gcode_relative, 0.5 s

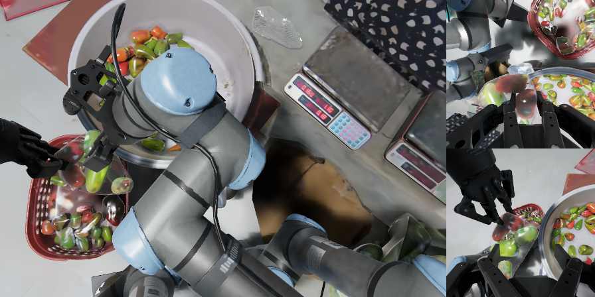R 392 98 695, 5 53 -85, 84 -48 -25, 88. L 374 195 645, -16 -41 -90, 77 52 -37, 36. Camera 240 -53 1290, 16 -12 -98, -16 -98 9

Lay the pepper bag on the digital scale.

T1 G91 G1 X3.2 Y7.4 Z-8.7 A-0.4 B-0.5 C0.5 S72.2
T2 G91 G1 X0.0 Y0.0 Z0.0 A0.0 B0.0 C0.0 S0.2
